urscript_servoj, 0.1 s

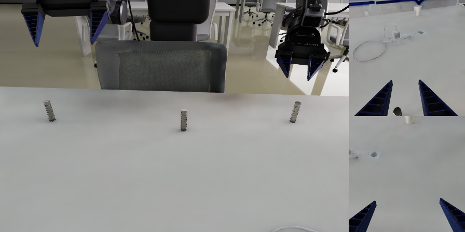R joints -10 -6 -7 -139 -14 86 -92, 438 -223 232, 81 12 -57, 13 -99 -2, 103. L joints 23 60 -16 -110 44 -14 91, 360 295 137, 89 -37 -28, -38 -92 0, 45. Camera 901 3 332, -86 -2 -51, -2 100 0
servoj([-0.1690, -0.1117, -0.1308, -2.4176, -0.2519, 1.5016, -1.6079]) # right
rq_move(0) # right
servoj([0.4033, 1.0415, -0.2880, -1.9274, 0.7760, -0.2471, 1.5966]) # left
rq_move(145) # left

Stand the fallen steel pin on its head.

servoj([0.3676, 1.1079, -0.3825, -1.8375, 0.7521, -0.3640, 1.5341]) # left
rq_move(148) # left
